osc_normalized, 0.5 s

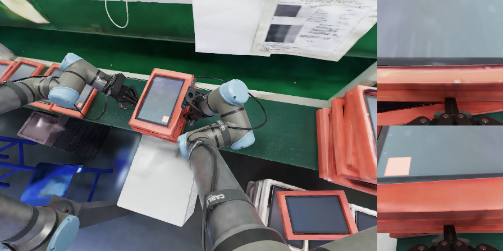R 553 -44 94, 4 61 -79, 100 -7 -1, 0. L 567 188 89, -3 -61 -79, -100 5 0, 0. Camera 274 -212 739, 34 21 -92, 25 -96 -12

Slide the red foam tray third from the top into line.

[-0.015, -0.004, 0.004, 0.004, -0.009, -0.018, 1.00, 0.000, -0.005, 0.004, -0.004, -0.001, -0.007, 0.99]
